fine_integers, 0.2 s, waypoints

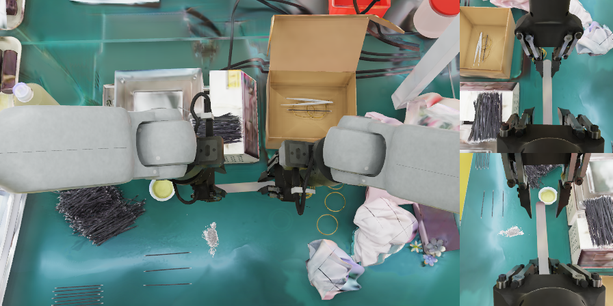R 368 -88 144, -1 41 -91, 100 0 -1, 17. L 370 -17 178, 0 -32 -95, -100 -1 0, 40. Camera 171 -24 1212, 24 -1 -97, -3 -100 0
36805,-8761,14363,-19873,-19844,-4155,1722,37021,-1726,17792,20557,-20367,3373,3982

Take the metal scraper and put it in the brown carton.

39034,-10780,15174,-20134,-20020,-4312,376,36899,1732,19067,20600,-20347,3322,4034
